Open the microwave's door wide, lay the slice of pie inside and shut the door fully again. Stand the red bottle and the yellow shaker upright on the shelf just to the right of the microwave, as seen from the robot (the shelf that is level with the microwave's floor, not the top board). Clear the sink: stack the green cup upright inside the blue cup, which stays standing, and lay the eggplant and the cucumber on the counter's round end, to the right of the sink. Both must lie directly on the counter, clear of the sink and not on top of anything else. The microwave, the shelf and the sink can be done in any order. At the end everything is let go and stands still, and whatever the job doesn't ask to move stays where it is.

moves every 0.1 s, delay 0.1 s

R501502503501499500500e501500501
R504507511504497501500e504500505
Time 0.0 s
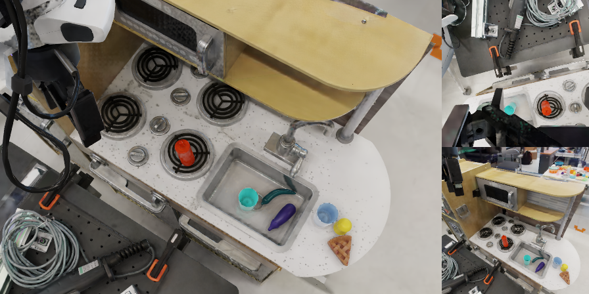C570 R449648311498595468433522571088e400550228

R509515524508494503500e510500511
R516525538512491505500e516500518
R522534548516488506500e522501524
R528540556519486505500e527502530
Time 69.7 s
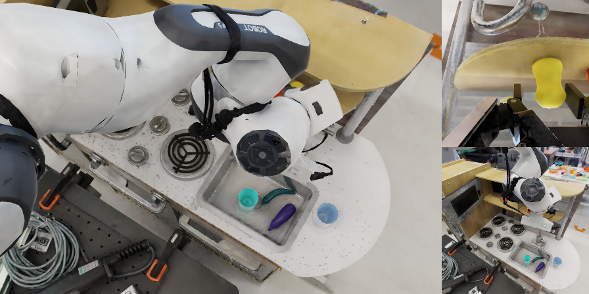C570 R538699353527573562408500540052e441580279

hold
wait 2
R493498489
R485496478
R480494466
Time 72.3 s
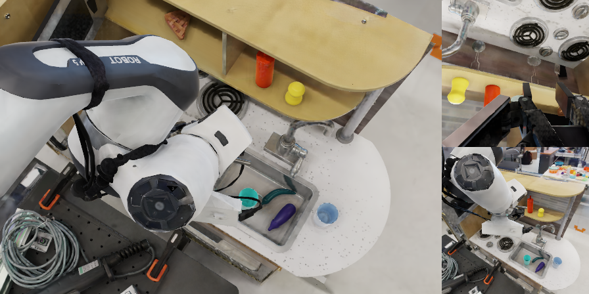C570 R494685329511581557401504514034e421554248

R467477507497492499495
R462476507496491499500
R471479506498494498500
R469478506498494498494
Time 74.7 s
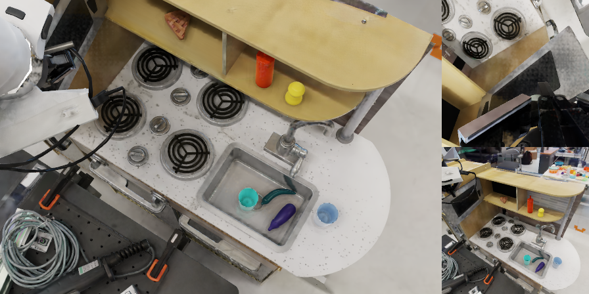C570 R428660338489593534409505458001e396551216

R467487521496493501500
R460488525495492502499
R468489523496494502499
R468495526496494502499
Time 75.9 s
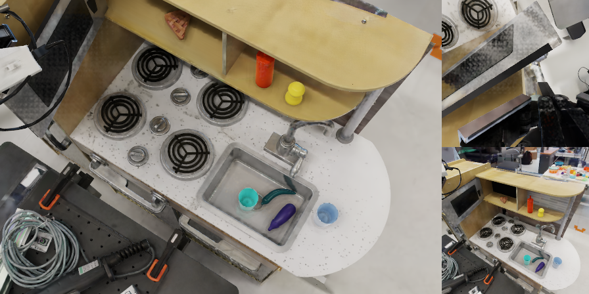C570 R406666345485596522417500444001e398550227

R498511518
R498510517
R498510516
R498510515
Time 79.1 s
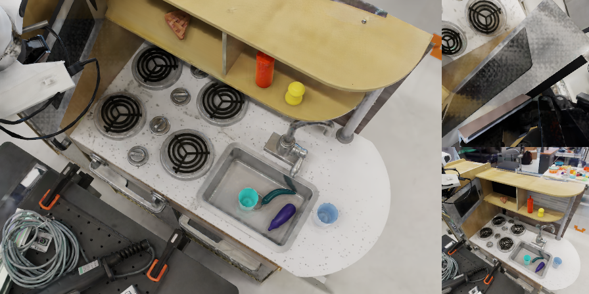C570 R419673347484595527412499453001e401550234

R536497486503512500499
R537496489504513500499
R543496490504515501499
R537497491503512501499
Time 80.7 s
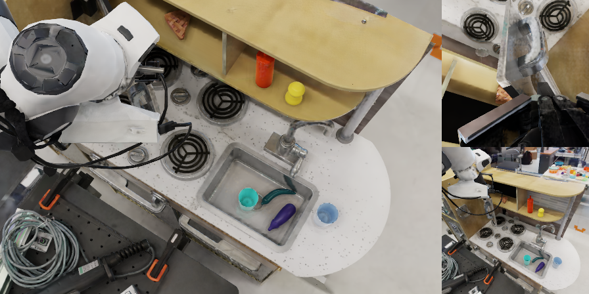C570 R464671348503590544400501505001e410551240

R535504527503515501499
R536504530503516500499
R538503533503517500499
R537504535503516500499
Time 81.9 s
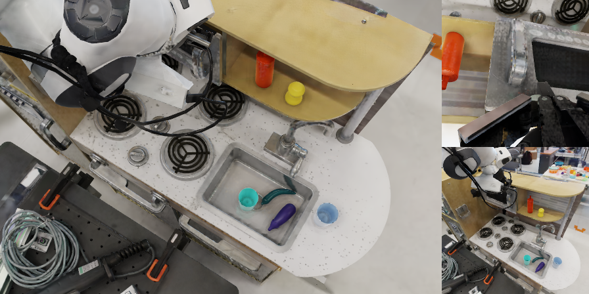C570 R486671367519586548407500537001e420557258

R507503511500504500499
R505503508
R503504507
R502504505
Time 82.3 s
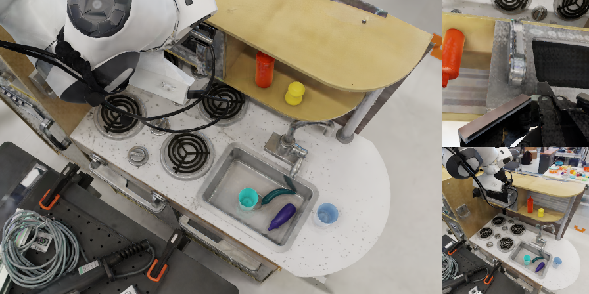C570 R487671369520586548408499540001e421558259

R502503505
R502503505
R501503505
R493502492
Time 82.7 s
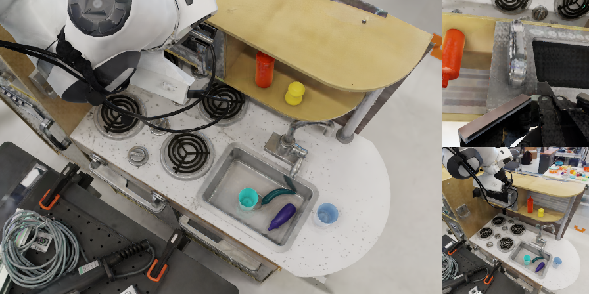C570 R487671369520586547408499540001e421558259

R486500481
R483499475
R481495471500500500518
R481491471500500500518
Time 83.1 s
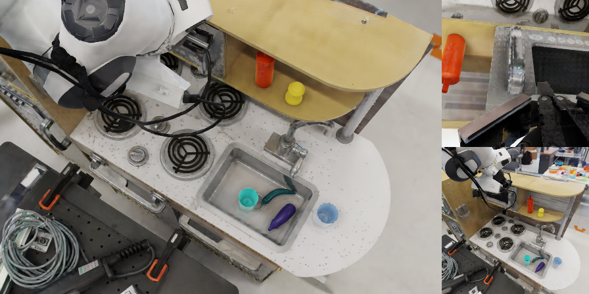C570 R485673366521586547409501540003e420557258

R481488472500500501534
R481487473500500501525
R482488474500500501535
R483489476500500501526
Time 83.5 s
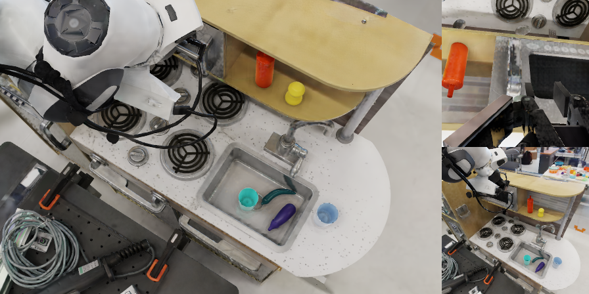C570 R482670361521586547409500540038e417555253

R484491478500500501517
R487493482500500500509
R488493484500500500519
R489494484500500500519
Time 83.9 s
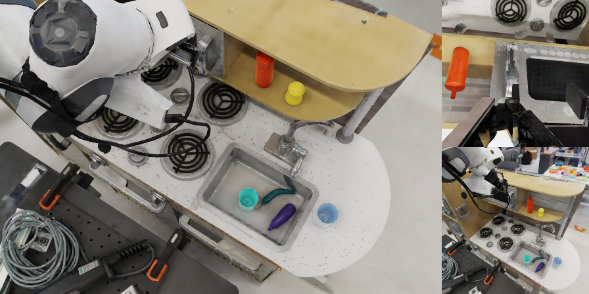C570 R480669358521586547409500540056e416554250

R489493484500500501519
R489493484500500501513
R490493486
R490495488
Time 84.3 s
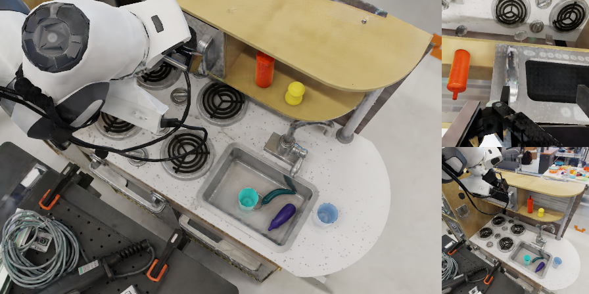C570 R479668356521586547409500540075e415553248

R491496489
R492497490
R493497491
R493497492
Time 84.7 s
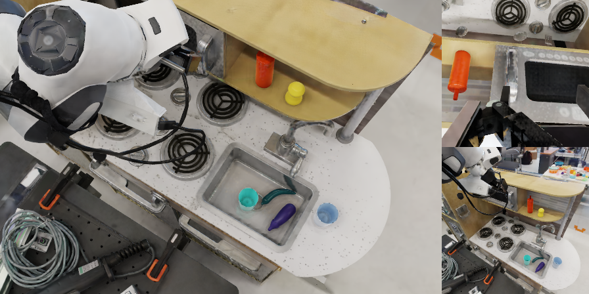C570 R478668355521586547409500540075e414552246

R494497493
R495497495
R497498497
R499500498
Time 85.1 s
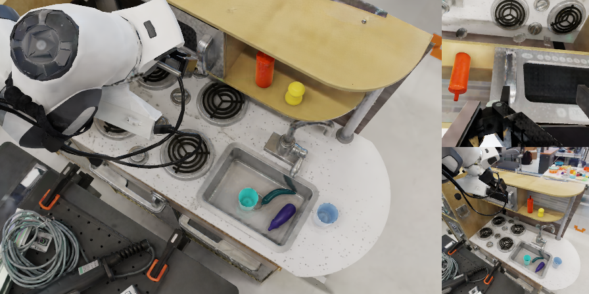C570 R477667353521586547409500541075e413552244

hold
hold
hold
R500501502
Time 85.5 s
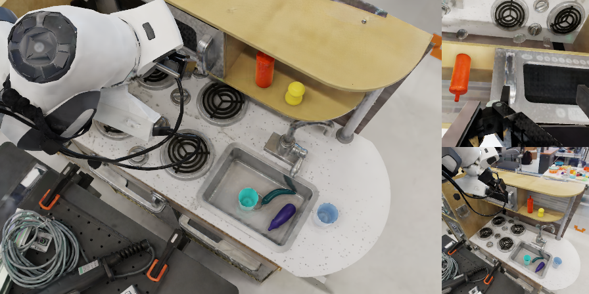C570 R477667353521586547409500541075e413552244

R501500502
R501500502
R501500502
R501500502
R501500502
R503503502e502501505
R509513501498502502500e506504513
R517529498496505504500e512508525
R527549495494508507500e520514541
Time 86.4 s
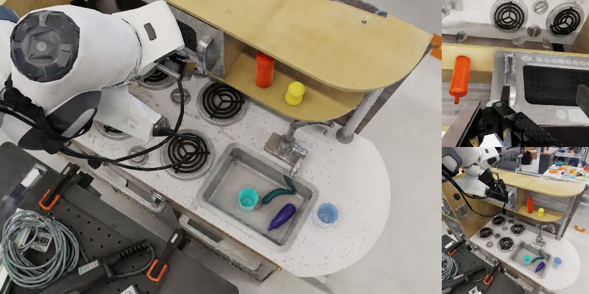C570 R478669352519587546409498542075e414553246

R536569492492511509500e527522556
R543586488490513510500e532532569
R547599484488514510500e536543578
R550609479488515509500e536554583
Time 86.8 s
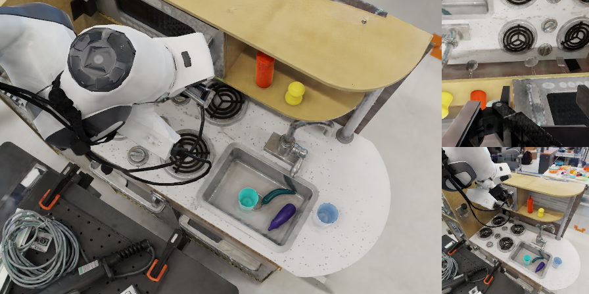C570 R487688346514592535417492554075e421559259

R550615473488515508500e535565584
R549617468488514506500e533574582
R548616463489513504500e529582576
R546612460490512502500e525587568
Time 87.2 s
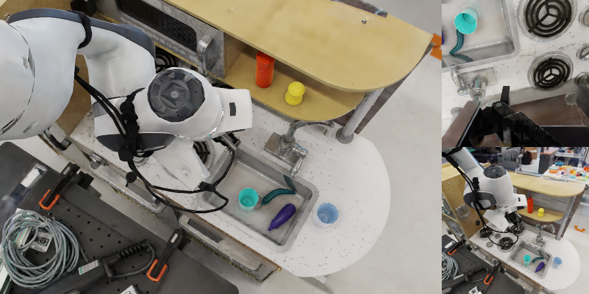C570 R498716337509597524426490567075e428572277

R543606459491510500500e521589559
R539597459492508499500e516587549
R535585462493506497500e512582539
R529572466494505497500e508573530
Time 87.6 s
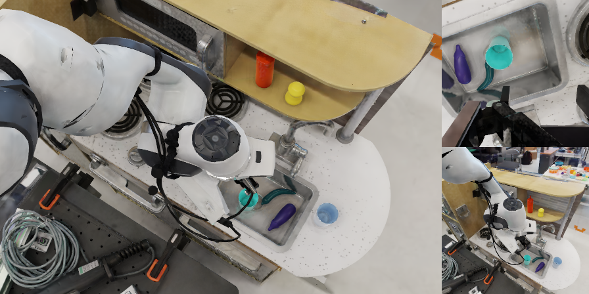C570 R509747322509599514436494577075e435595293

R523557472495503496500e505560522
R516541480496501497500e502544514
R510526487497500497500e501528509
R506515492
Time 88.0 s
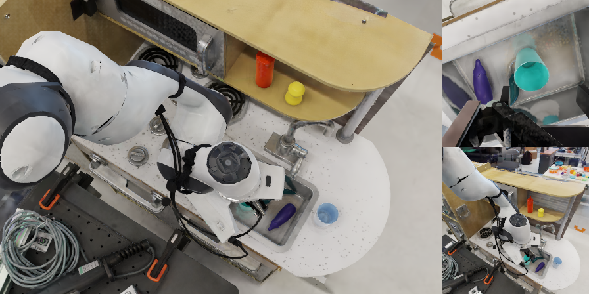C570 R515760316511599510438499579075e436609299

R503509494
R501507492
R500507490
R499508489
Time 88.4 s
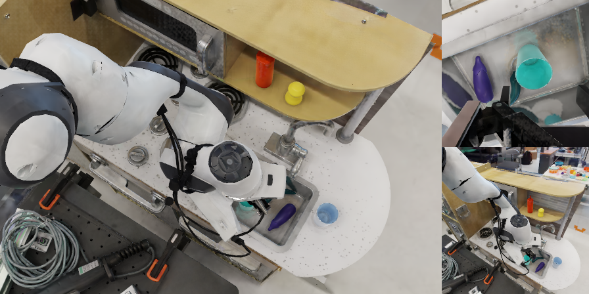C570 R516760318512599511438499578075e436611300

R499508489
R499506492
R500503495
hold
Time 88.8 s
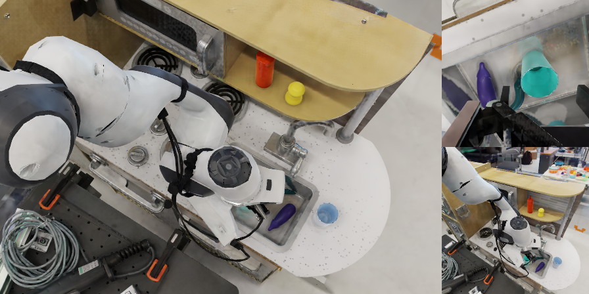C570 R515762315512599509438500578075e436612300

R501498500
R501498501
R501498501
R500498501
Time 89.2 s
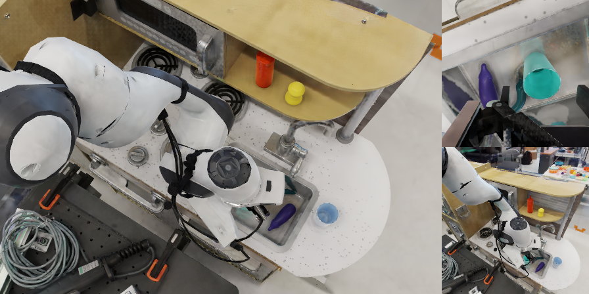C570 R516762314512599509438500578075e436613300

R500498501
R499499501
R499499501
R499499501
hold
R500510502
R501522504
R501528504
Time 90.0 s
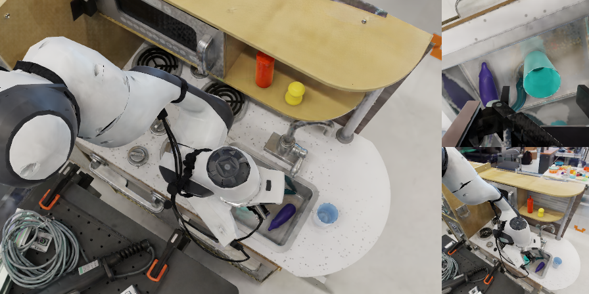C570 R515763315513599509438500579075e436613300

R504531502
R506529500
R507525499
R507520500
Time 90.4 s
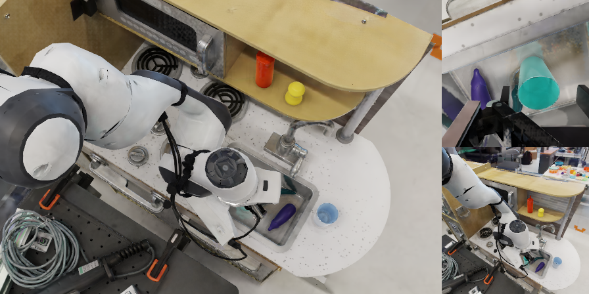C570 R515769316512599509438501578075e437618301

R506516500
R505512500
R504509500
R504508499
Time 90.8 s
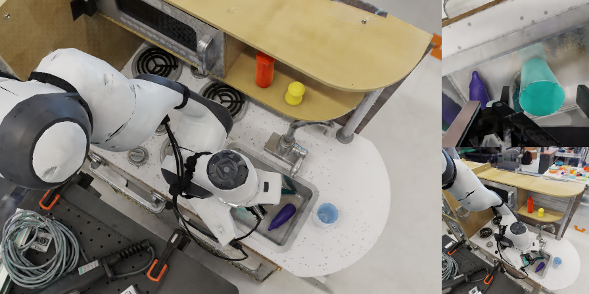C570 R515771316513599509438501578075e437621301

R503507499
R503506498500500501460
R502505498500500500460
R501503499500500500460
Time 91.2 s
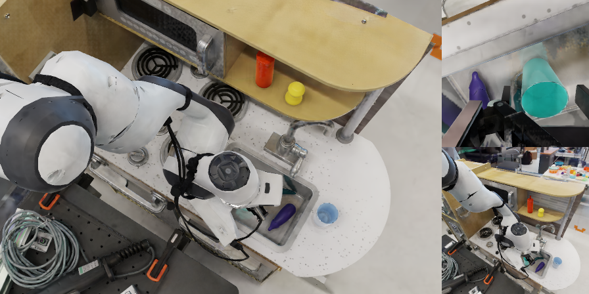C570 R516773316512599509438500579063e438622301

R500501500500500500460
R499499501500500500460
R499499501500500500460
R499499500500500500460
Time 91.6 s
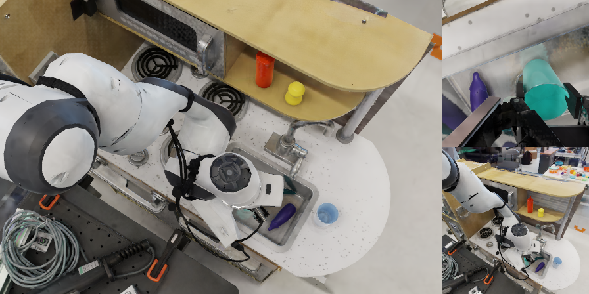C570 R516773316512599509438500579047e439623300

R499499500500500500460
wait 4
R499489500
R499479500
R499460500
R497443499
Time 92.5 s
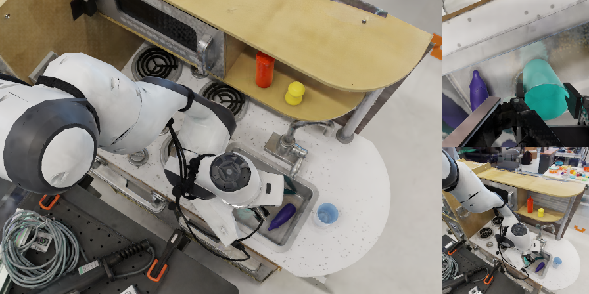C570 R517772317513599510438500579047e439621300

R495431497
R490426497
R486444496500501504490
R483465495500502506490
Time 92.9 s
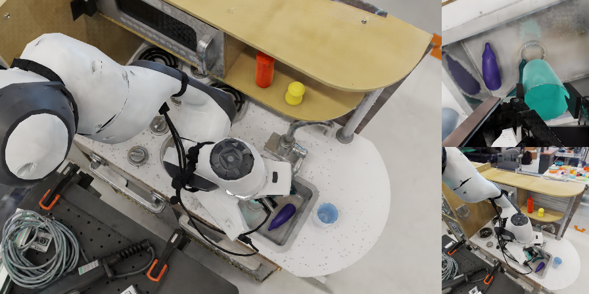C570 R521756318517598510437503577047e436611300

R483483493500502506490
R486493492499502505490
R488496493499502504490
R490496495499502504490
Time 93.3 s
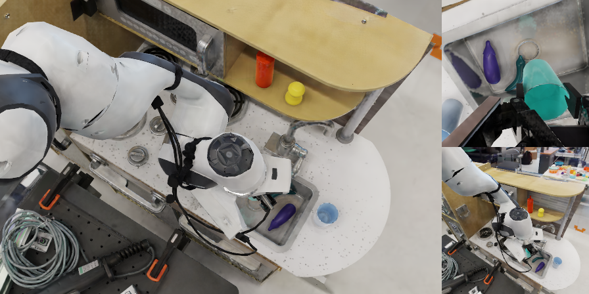C570 R518751317515598510437502578047e433604298

R492494498500502503490
R496494500
R498495501
R500497501
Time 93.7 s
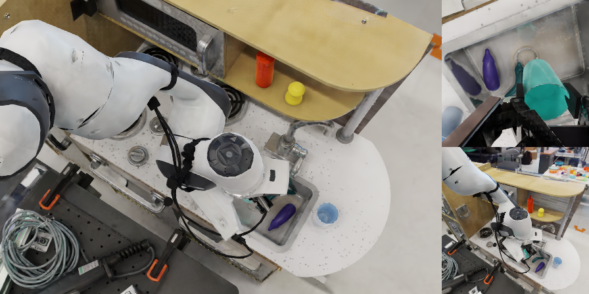C570 R516750316513599509438500579047e432603298

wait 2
R501502500
R501502500
R501502500
R501502500
R501502500
R501502500
R501502500
R515487496500495500490
R528473492500490500490
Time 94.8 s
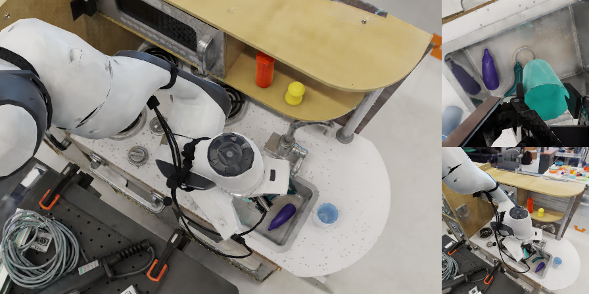C570 R516749316512599509438500578047e433601298

R542462489500486500490
R550455489501484501490
R551461490503485501490
R550469490503486501490
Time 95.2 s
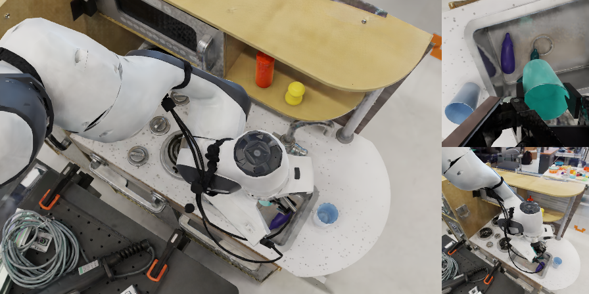C570 R527740312512599508430502571047e435599295

R544479492503487501490
R543488493502487500490
R543495495501488500490
R542499496501489500490
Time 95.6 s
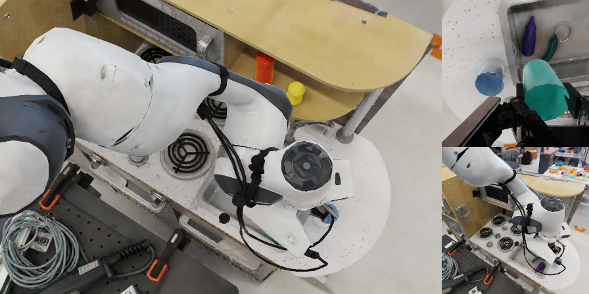C570 R540733308509599511423500564047e443597291

R534503498500491499490
R531507498500492499490
R527509499499493499490
R525509499499493499490
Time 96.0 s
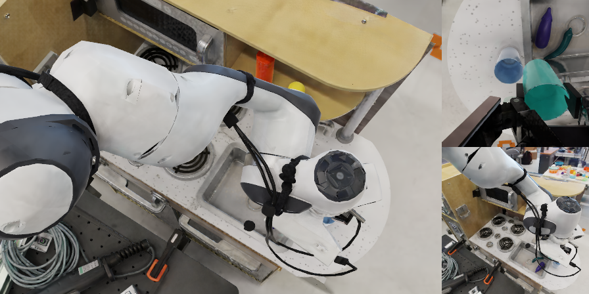C570 R550732305508599513419499559047e449600288

R524508500500494499490
R522508500500494499490
R520507500500495499490
R518507500500495499490
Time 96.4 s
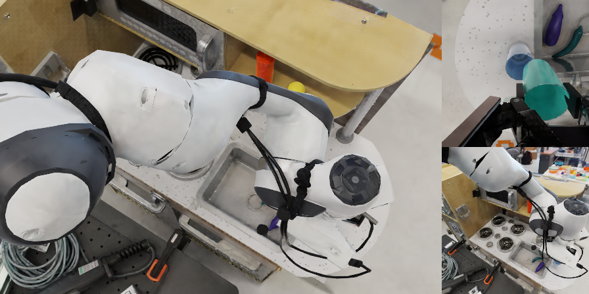C570 R554733304508599513418500557047e451603287

R516506501500495499490
R516506501500495500490
R514506501500495500490
R511506502500495500490
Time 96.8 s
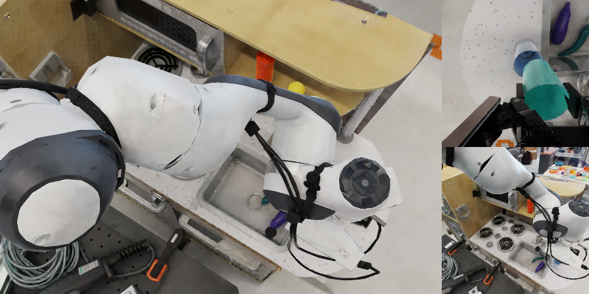C570 R557733304508599513417499556047e453605286

R509505502500496499490
R507505503500496499490
R506505503500496499490
R505505503500496499490
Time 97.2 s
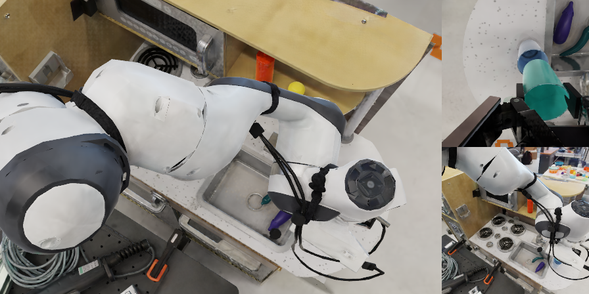C570 R558733303508599513416500555047e454606286

R505504502
R503503502
R502502502
hold
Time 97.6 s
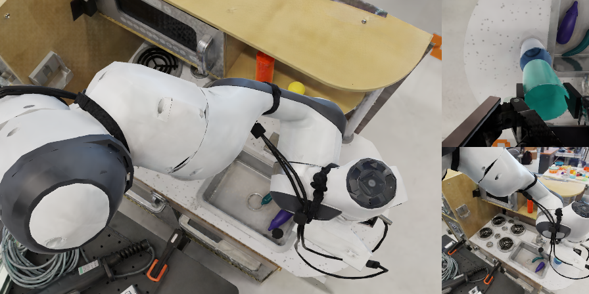C570 R560734304508599513415501552047e455607286

hold
hold
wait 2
R497508498
R496517496
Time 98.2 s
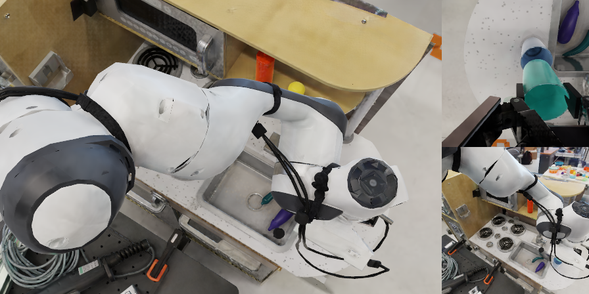C570 R560735304508599513415500552047e455608286

R496524496
R498527495
R502523497
R505519499
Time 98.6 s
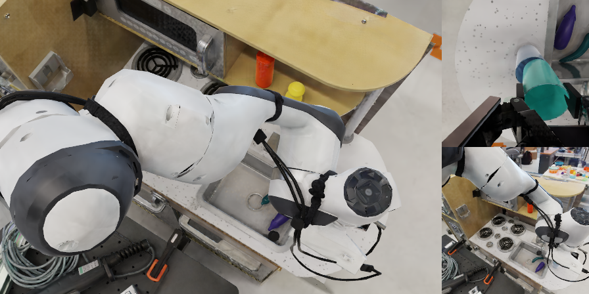C570 R558740304506599515415498552047e457610286

R504522497
R504521497498501497490
R506516498498501497490
R507513499499501497490
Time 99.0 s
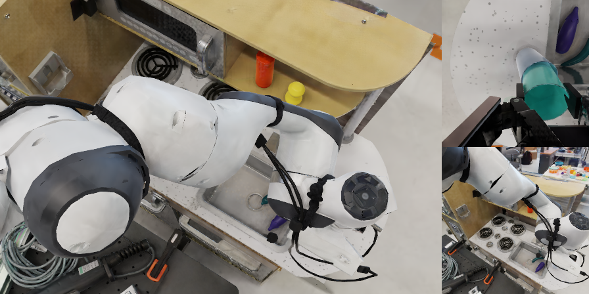C570 R557745303505599514415497552047e458613286

R507508499499501497490
R507507499499501497490
R506507499499501497490
R506507499499501497490
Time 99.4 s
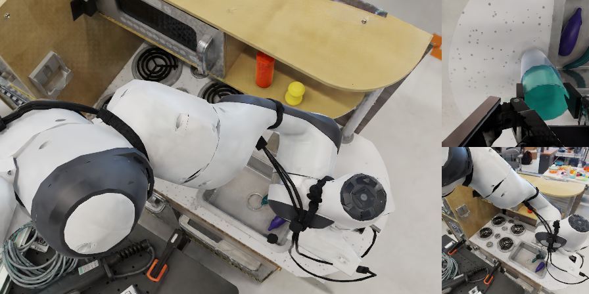C570 R557747303505599514414497552047e458615286

R505507499499501497490
R505505499499501497490
R505504499499501497490
R506502499499502496490
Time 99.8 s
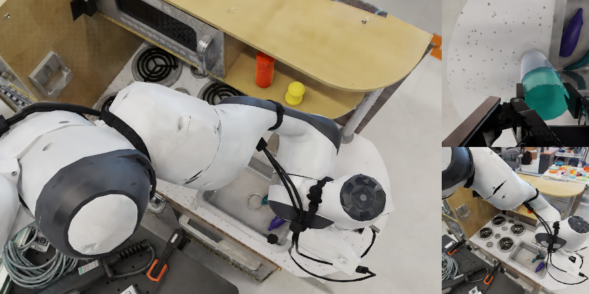C570 R557749303505599514414497551047e459616286

R506502499499502496490
R505502498499502497490
R504502498499501497490
R503502498499501498519
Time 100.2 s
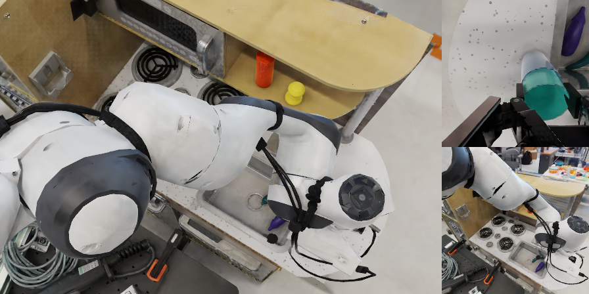C570 R558749303506599513414498552047e459617286

R502501499500501498519
R501500499500501499519
R500500500500501500513
hold
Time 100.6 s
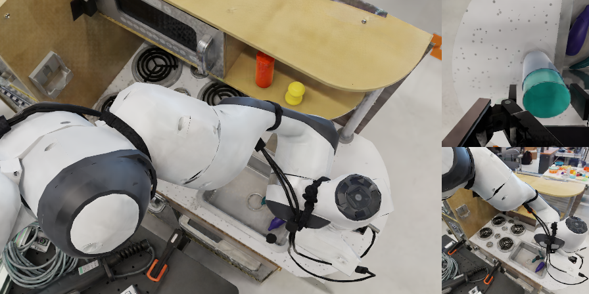C570 R559749303508599513415500552066e459617286

hold
hold
hold
hold
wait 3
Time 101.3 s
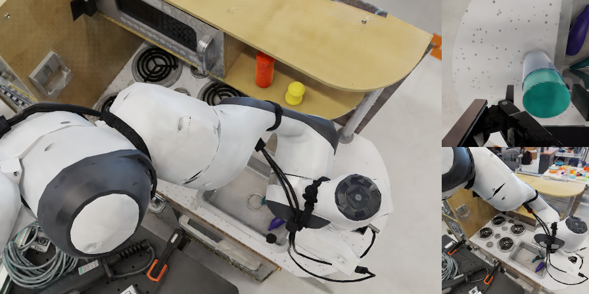C570 R559749303508599513415500553066e459617286

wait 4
R498486498
R497472496
R495454494
R491439492
